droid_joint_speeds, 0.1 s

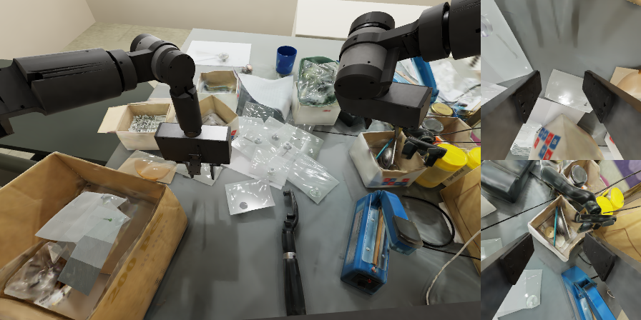R joints 24 86 128 78 103 -75 -75, 523 -380 181, 15 -55 -82, -72 -63 29, 61. L joints -17 104 40 -44 45 -76 -36, 491 70 70, -1 0 -100, 15 99 0, 48. Torso joints 502. Base. Head -3 54. Camera 153 -8 585, 59 -4 -81, -7 -100 0

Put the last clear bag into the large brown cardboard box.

[0.00, 0.00, 0.00, 0.00, 0.00, 0.00, 0.00, 0.30, 0.15, -0.25, 0.10, 0.33, 0.05, -0.09, 0.74, 0.44, 0.000, 0.000, 0.000, 0.00, 0.00, 0.00]
